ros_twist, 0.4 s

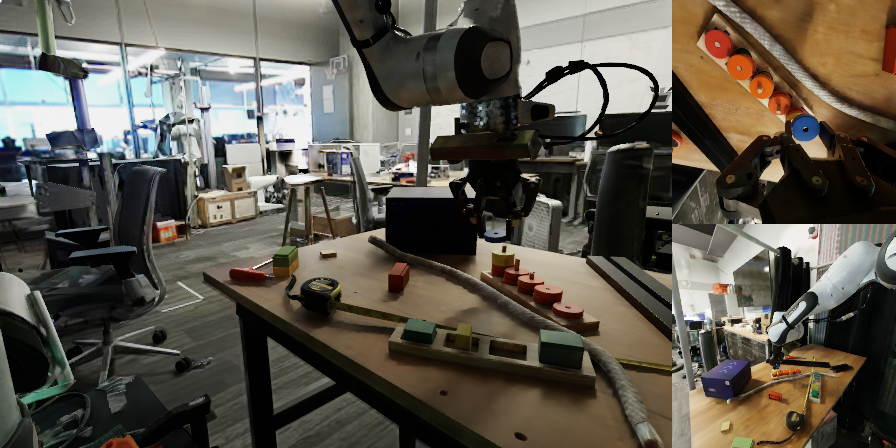R 686 28 92, 17 -1 -98, -22 97 -5, 36. Camera 61 -304 257, 63 75 -21, 76 -65 -3

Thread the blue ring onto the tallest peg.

twist: {linear: {x: 0.000, y: 0.002, z: -0.007}, angular: {x: 0.00, y: 0.02, z: -0.01}}
gripper: {position: 0.000}
